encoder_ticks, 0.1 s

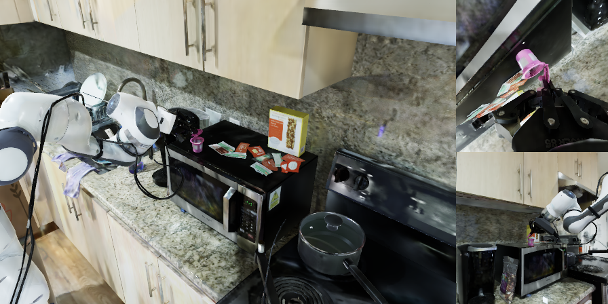R joints -19 -6 4 -123 -53 172 100, 676 -139 376, 78 -33 -54, 62 56 56, 4. Camera -332 -715 925, 80 35 -48, 40 -92 0
1828,1975,2097,646,1447,4006,3181,4

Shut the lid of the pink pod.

1811,1958,2110,627,1436,4009,3198,0
